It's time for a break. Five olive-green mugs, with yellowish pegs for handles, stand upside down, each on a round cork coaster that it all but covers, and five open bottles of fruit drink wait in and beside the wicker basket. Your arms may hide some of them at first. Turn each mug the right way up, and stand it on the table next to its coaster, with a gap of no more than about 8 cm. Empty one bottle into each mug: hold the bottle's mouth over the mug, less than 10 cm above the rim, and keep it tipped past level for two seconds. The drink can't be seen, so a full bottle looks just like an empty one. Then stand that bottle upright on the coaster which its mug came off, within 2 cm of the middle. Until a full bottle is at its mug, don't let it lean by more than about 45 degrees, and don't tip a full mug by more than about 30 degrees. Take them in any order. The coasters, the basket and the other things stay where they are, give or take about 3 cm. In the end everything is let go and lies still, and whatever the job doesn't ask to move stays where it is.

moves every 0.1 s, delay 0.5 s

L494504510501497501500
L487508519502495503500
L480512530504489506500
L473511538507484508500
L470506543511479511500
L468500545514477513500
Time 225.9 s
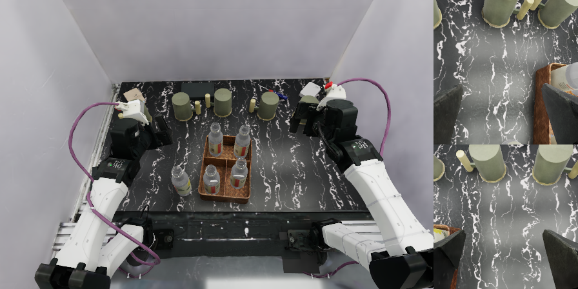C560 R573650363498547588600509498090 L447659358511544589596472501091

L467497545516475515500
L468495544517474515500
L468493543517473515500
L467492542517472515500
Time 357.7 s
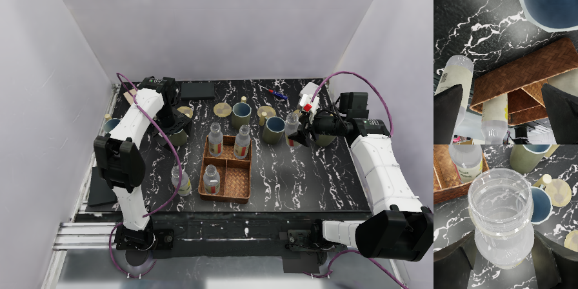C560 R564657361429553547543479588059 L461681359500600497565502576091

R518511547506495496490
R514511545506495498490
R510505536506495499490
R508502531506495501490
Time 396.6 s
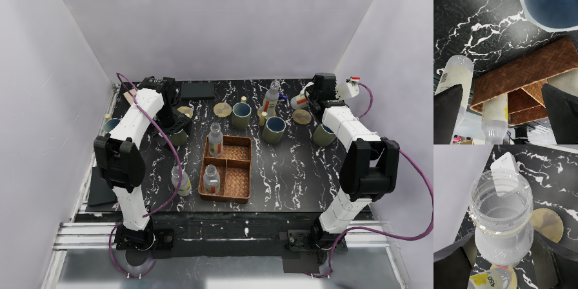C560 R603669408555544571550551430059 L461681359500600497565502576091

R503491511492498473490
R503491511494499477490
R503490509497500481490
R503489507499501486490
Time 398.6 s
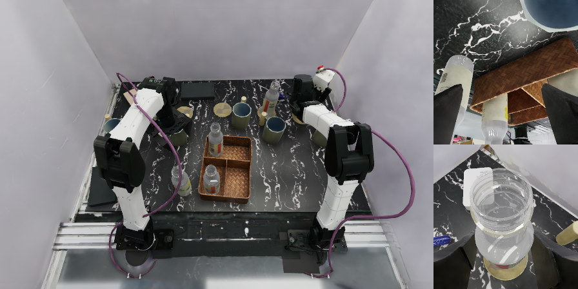C560 R603676415569529567569500428059 L461681359500600497565502576091

hold
hold
hold
hold
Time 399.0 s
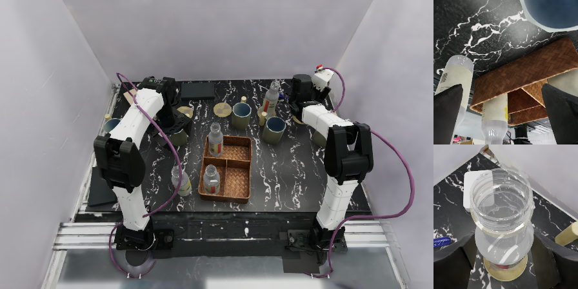C560 R603675415570527566569499428059 L461681359500600497565502576091

hold
hold
R498504499
R495508498
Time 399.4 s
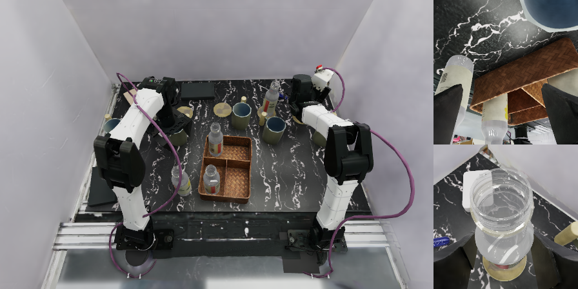C560 R603676415570527566569499428059 L461681359500600497565502576091

R495507498
R495507500
R497506501
R498508501
R499510501
R499511502
R499511502
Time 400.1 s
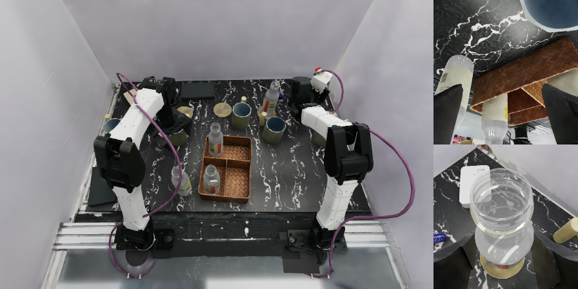C560 R602678414569528566569498428059 L461681359500600497565502576091

R499510502
R499508501501501500533
R499505501501501500533
R499504501501501500531
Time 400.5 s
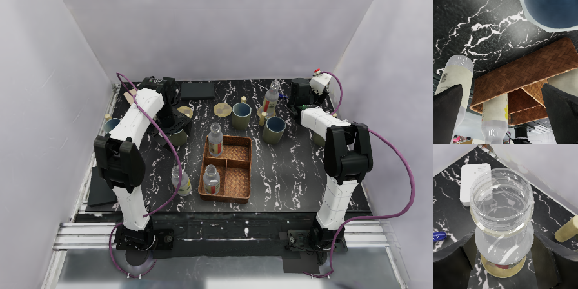C560 R602679414569528567570499428059 L461681359500600497565502576091

R498506500
R498507500
R498508500
R498508500
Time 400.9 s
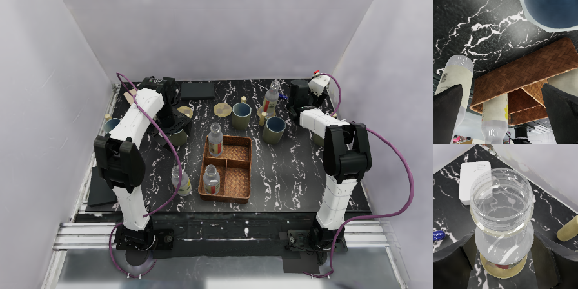C560 R602680414570527567569499428087 L461681359500600497565502576091

R499505499
R500502499
hold
hold
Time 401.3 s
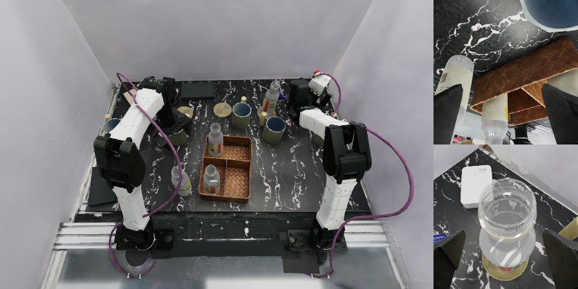C560 R602681414570526567569500428090 L461681359500600497565502576091

R494493493 L508495492503502501500
R488487487 L515490484505504501500
R481478481 L524481478509507502500
R476467476 L529471477514509503500
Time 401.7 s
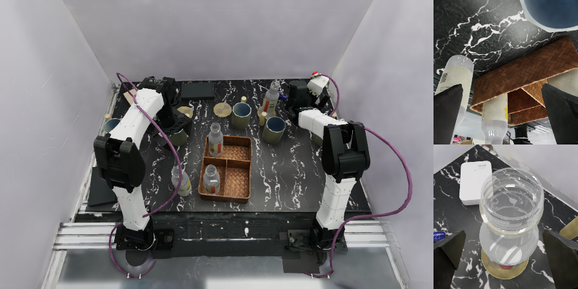C560 R602682414570527566569499428090 L461681359500600497565502576091

R477454473503501501500 L530465481517509503500
R479449471504501501500 L527466483518509504500
R486459465502502502500 L525470483518509505500
R492471459499502503500 L524471483519509506500
R499484454496502504500 L524471482521510506500
R503490453495501505500 L524470481522511506500
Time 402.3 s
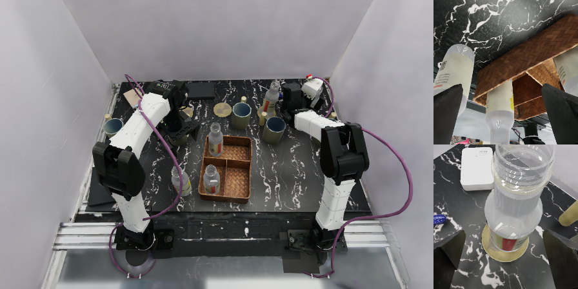C560 R594681409569529567570496429090 L470675351499600505573497568091

R503490458496501504500 L522473480524511506500
R501489463497500504500 L520476480525512507500
R499490476498500503500 L517481480527512507500
R499492485 L515484482528511506500
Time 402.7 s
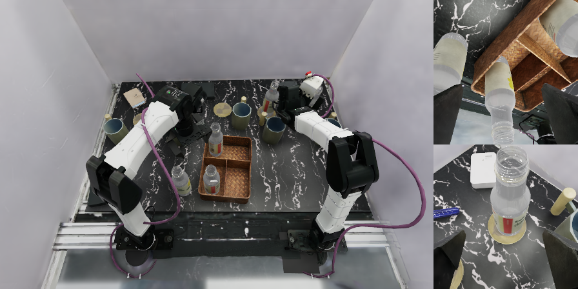C560 R589672400568530567570499429090 L480666344497598521582491556091

R500494492 L512488483529511505500
R500494495 L511490484529510504500
R500493496 L509494485530510503500
R500492496 L508497485530510502500
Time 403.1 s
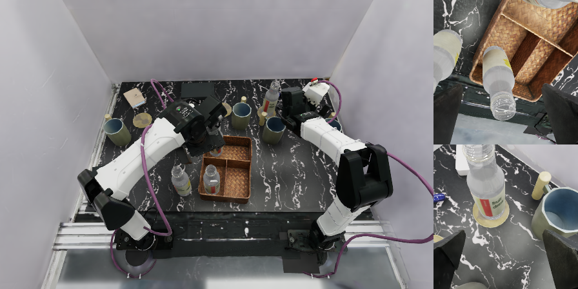C560 R590671390568534565569499428090 L488660333497592539592487537091

R499492497 L505502485531510502500
R499491498 L504504485531510501500
R499493500 L501508485531510500500
R499496501 L500511484531510499500
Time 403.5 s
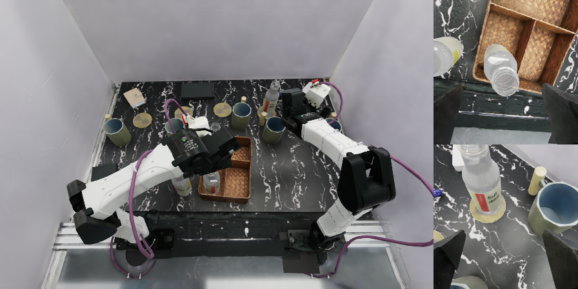C560 R590671388568535564569498428090 L491659323500581558598488517091

R498499502 L498513486530509497500
R498500502 L498512490528508496500
R499500502 L498508495524505494500
R499500502 L499505499521504493500
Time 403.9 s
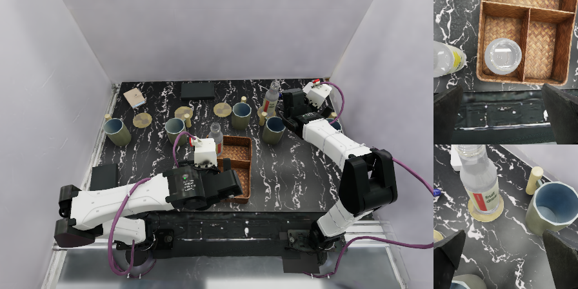C560 R590669387568535564569498428090 L491664313507566575600494497091

R499499502 L500503501518503493500
R499499502 L500502501516502494500
R500499502 L501501501514502494500
L502499502512501494500
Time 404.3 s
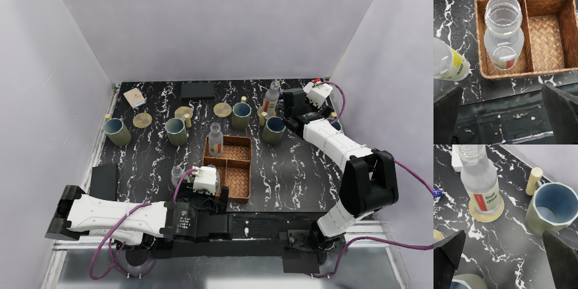C560 R590669387568536564569498428090 L489672307516550585598501481091

L501501502511501495500
L501498502510501495500
L502499504510502496500
L502499506510502496500
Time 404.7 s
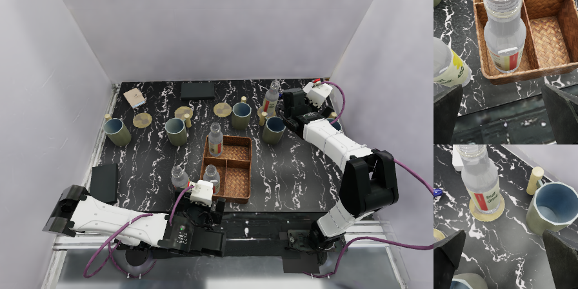C560 R590669387568536565569499428090 L488676305521540589597502476091

L502499507509501496500
L503495506508501497500
L504493505507500497500
L503493505507500498500
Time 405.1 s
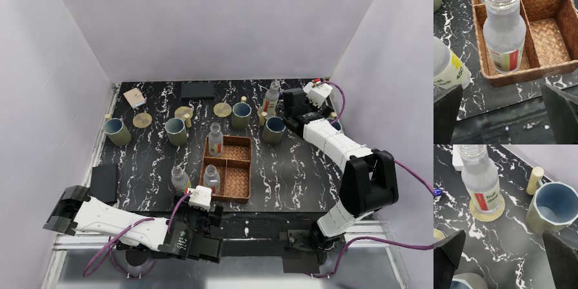C560 R590669387567536565570499428090 L487678305523535591597503474091

L501493505506500498500
L500493505506499499500
L500493504506499499500
L500494503505499499500
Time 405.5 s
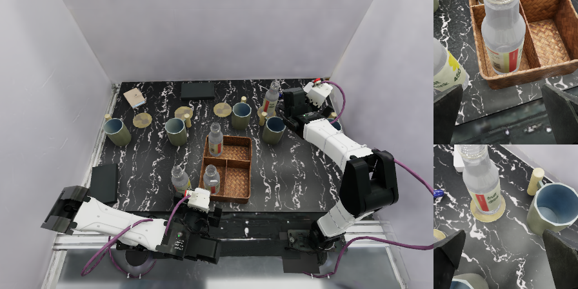C560 R590669387567536565570499428090 L488679305526532591596502472091

L500496503504499499500
L500499502
hold
hold
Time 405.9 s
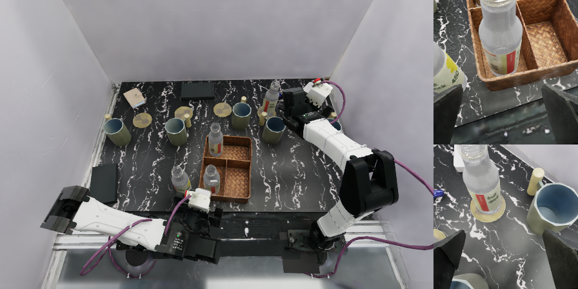C560 R590669387567536565570499428090 L488679306526530592596501472091

L500502499
L500502499
hold
hold
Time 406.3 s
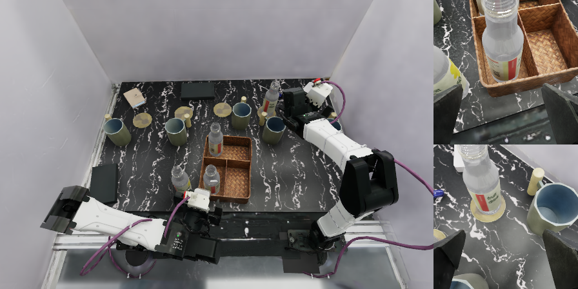C560 R590669387567535565570499428090 L488677306526526593596501473091

hold
hold
hold
L501502503
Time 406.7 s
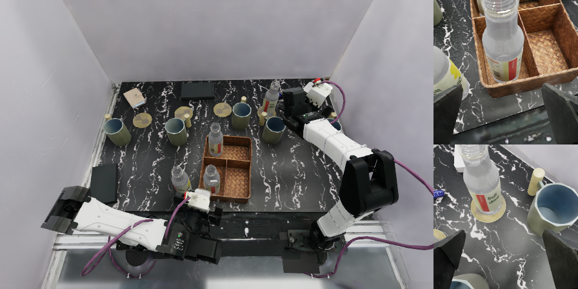C560 R590669388567535565570499428090 L488677306526526593596502473091

L502503506
L503504510
L506503513
L509502515
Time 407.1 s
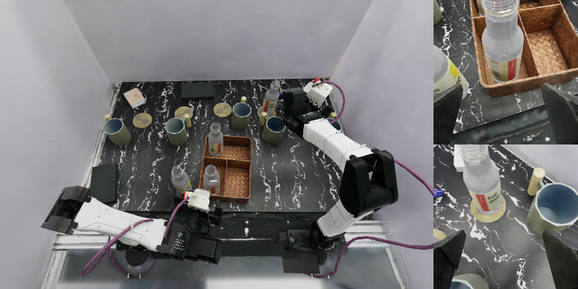C560 R590669388567535565570499428090 L488677306525526593596501473091

L512502515498502499500
L514503516497503499500
L516503517497504498500
L518503518497505497500
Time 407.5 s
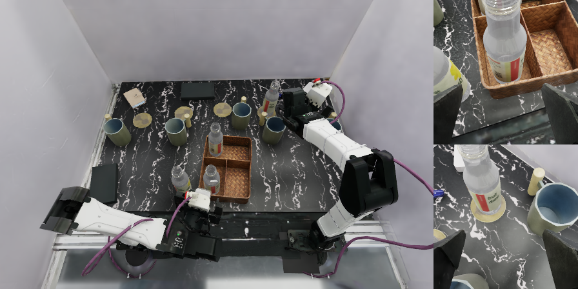C560 R590669388567535565570499428090 L487679309524525594597503474091

L519502517498506496500
L519498512498506496500
L519496510498506495500
L519496508498506495500
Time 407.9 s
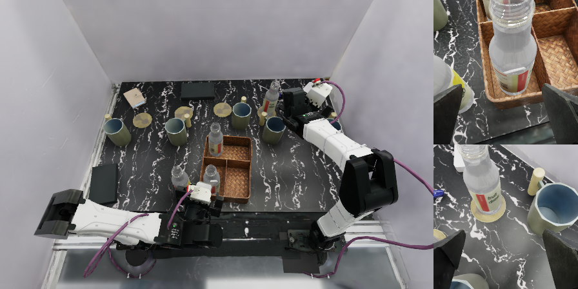C560 R590669388567535565570499428090 L487681315521526594597505477091

L516499509498505496500
L514501507498505497500
L514501507499505497500
L514500507499505497500
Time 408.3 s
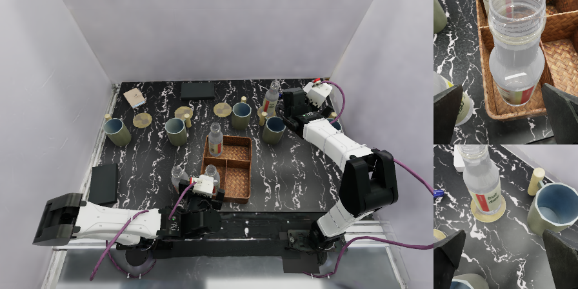C560 R590669388567535565570499428090 L489683320521526594597505477091

L513500508499505497500
L512498506499505497500
L512497503499505496500
L511497501499505496500
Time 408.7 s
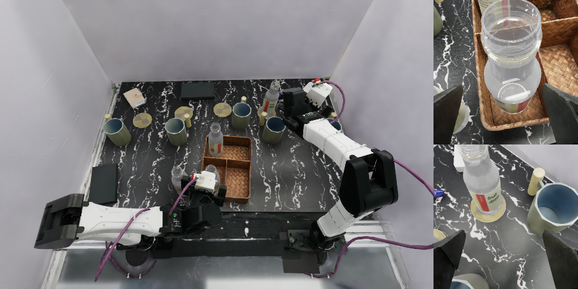C560 R590669388567535565570499428090 L490684322522527594597504477091

L510498500499505497500
L509498500499505497500
L509498500499504497500
L508498500499504497500
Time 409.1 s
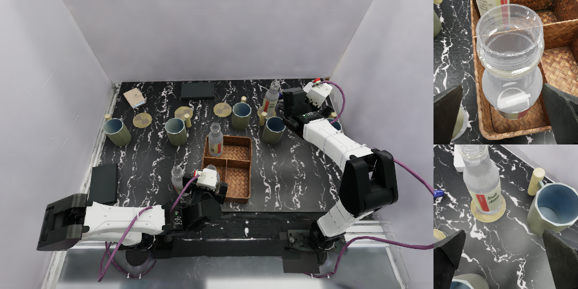C560 R590669388567535565570499428090 L491684324522527594597505476091

L506498500499503498500
L504498500
hold
hold
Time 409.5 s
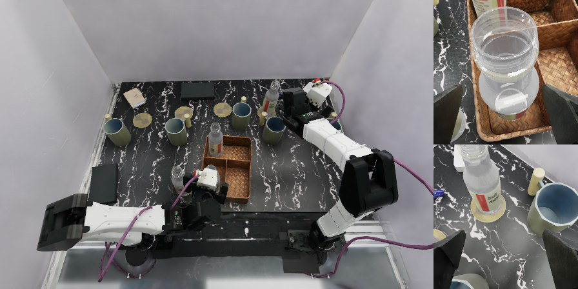C560 R590669388567535565570499428090 L492684324524527593597504474091

hold
hold
hold
hold
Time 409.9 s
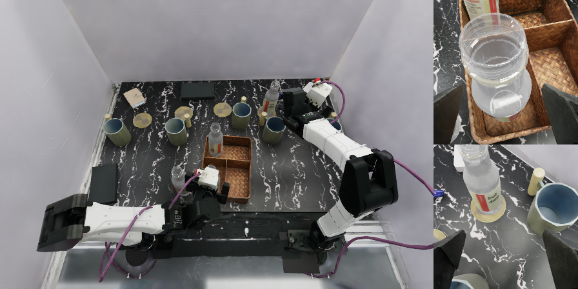C560 R590669388567535565570499428090 L494684324527527592596502471091

hold
hold
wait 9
L500498500500499499460
L500498500500499499460
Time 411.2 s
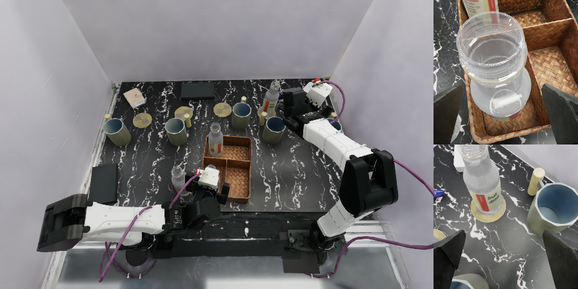C560 R590669388567535565570499428090 L494684324527528592596502471091

L500498500500499499460
L500499500501499499460
L500499500501499499460
L500499500501500499460
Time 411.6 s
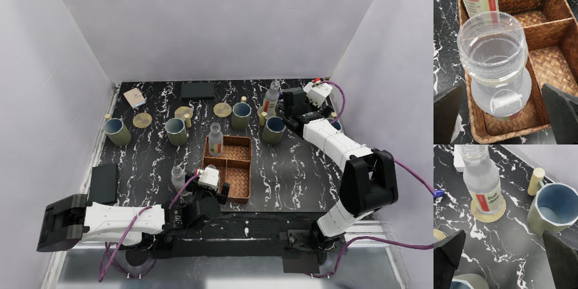C560 R590669388567535565570499428090 L493684324527528592596503471082

L500486501
L500474501
L501461500
L502452500
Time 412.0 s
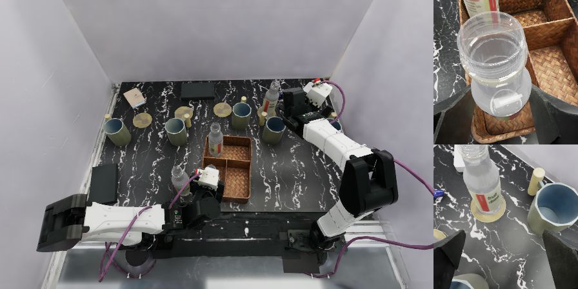C560 R590669388567535565570499428090 L493684324527528592596503472059

L499453500
L496458500500500504490
L495461499499500505490
L495461499499500505490
L494460499499499504490
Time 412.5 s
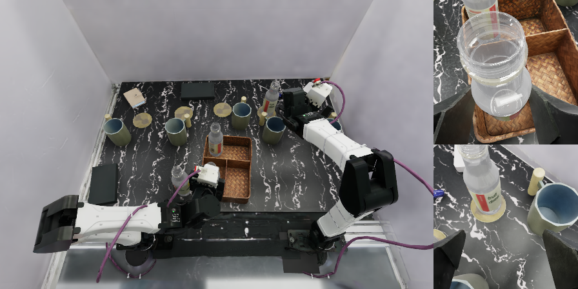C560 R590669388567535565570499428090 L494674325527526593596499472059

L493460500499498503490
L490462502499496503490
L488463503499495504490
L484467506499493504490
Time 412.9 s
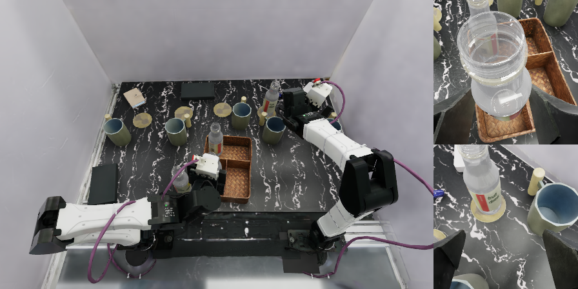C560 R590669388567535565570499428090 L495659325527526593596499472059

L480470508499492505490
L473473512499489504490
L469475514499487504490
L466479516498485504490
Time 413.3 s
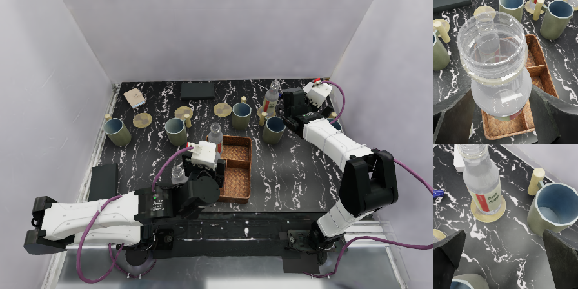C560 R590669388567535565570499428090 L493644325526525593597497474059

L463483517498484504490
L461490519498484504490
L459495520498483504490
L458500521498483503490
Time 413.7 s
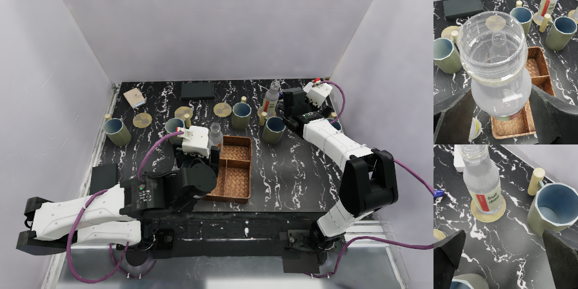C560 R590669388567535565570499428090 L487632328518526595598496483059

L459501521498483502490
L460504522498483500490
L462506522498484499490
L464509522498485498490
